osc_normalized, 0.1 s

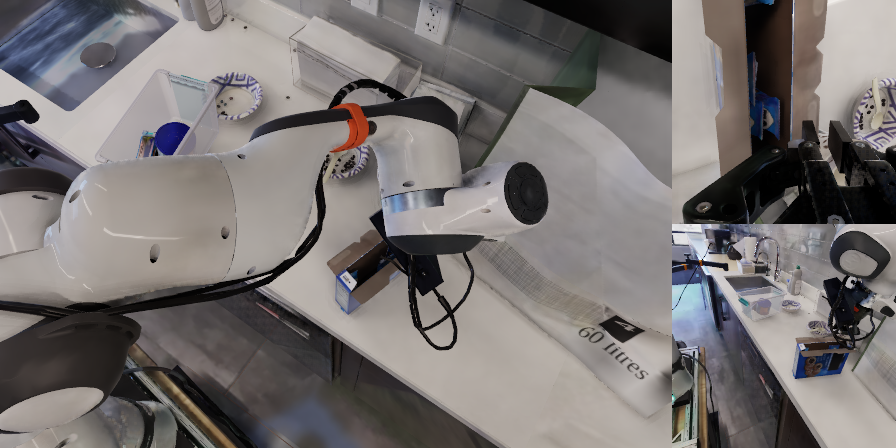R 567 -142 200, 8 44 -89, 16 88 45, 16. Camera 201 -308 949, 35 29 -89, 66 -75 1

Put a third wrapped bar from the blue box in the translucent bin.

[0.005, -0.011, -0.015, 0.000, 0.004, 0.002, 0.87]
